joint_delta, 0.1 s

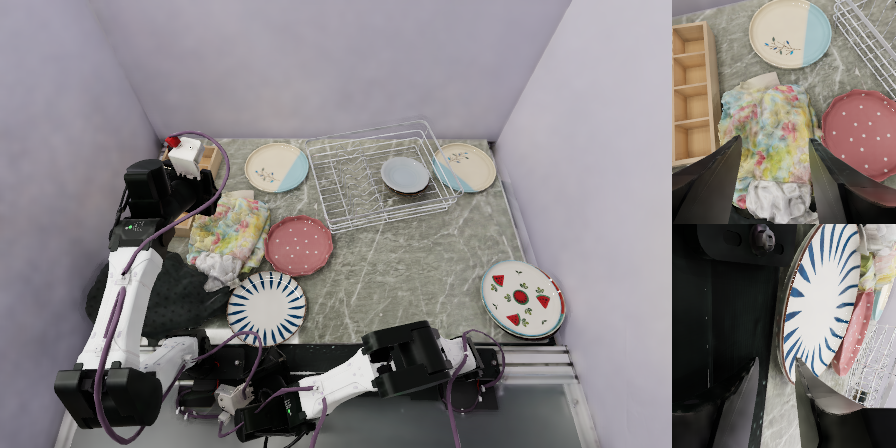R joints 105 124 75 -13 51 -21, 15 142 36, 67 50 -55, 57 13 81, 31. L joints 2 59 59 -27 16 8, 326 281 280, 87 -23 -43, -26 -97 0, 54. Camera -174 3 955, 52 -2 -85, -1 -100 2

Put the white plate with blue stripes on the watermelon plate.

R483508487534499477501
